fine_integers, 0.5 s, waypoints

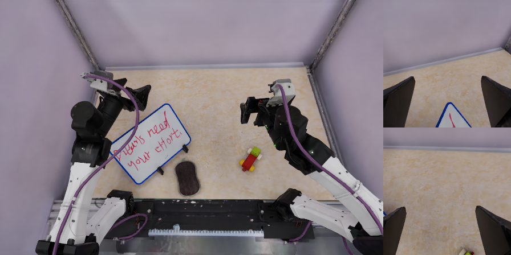R 279 -169 330, 96 20 -18, 18 -98 -11, 88. L 308 217 406, 91 -40 14, -42 -90 11, 88. Camera -167 8 956, 50 5 -87, 1 -100 -4
27943,-16942,33008,-22732,-983,-18637,8800,30780,21655,40630,18198,-2851,20403,8800

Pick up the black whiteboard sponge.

27943,-16942,33008,-22732,-983,-18637,8800,29415,20555,38446,20574,-2074,18928,8800
